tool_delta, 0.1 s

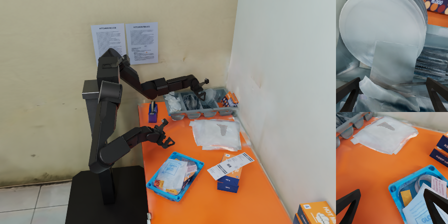R 2 1073 1305, 69 57 45, 55 0 -84, 99. L 245 1158 1901, 42 89 15, 35 0 -94, 98. Camera 1262, 0 56 83, 100 0 0

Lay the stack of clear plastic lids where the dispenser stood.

R500500500500500500501 L501499499500500500495
